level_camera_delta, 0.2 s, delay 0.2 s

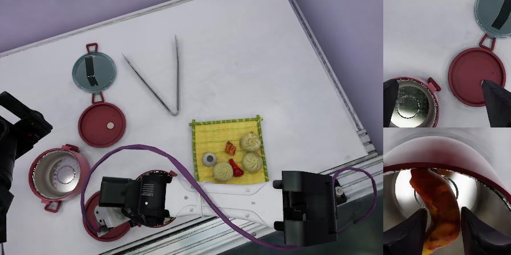R -110 689 -31, -31 93 -17, -48 0 88, 32. L -359 492 120, -43 56 71, 82 -9 57, 82. Camera 755, 0 97 23, 100 0 0

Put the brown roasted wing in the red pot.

R505516500499501498512 L500500500500500500500
